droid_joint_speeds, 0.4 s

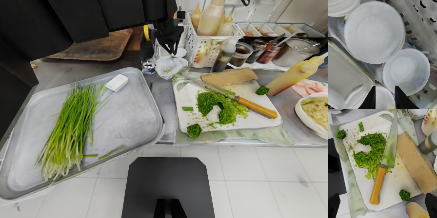R joints -82 81 57 -108 -120 40 88, 419 -308 257, 17 55 -82, 96 -29 0, 99. L joints 88 -14 -92 70 99 17 -69, 672 -10 69, 11 -28 -95, -61 -77 15, 21. Torso joints 120. Base. Camera 218 27 340, 50 0 -86, 0 -100 0

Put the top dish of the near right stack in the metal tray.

[0.00, 0.00, 0.00, 0.00, 0.00, 0.00, 0.00, 0.01, -0.09, 0.08, -0.03, -0.09, 0.00, -0.03, 0.08, 0.78, 0.000, 0.000, 0.000, 0.000]
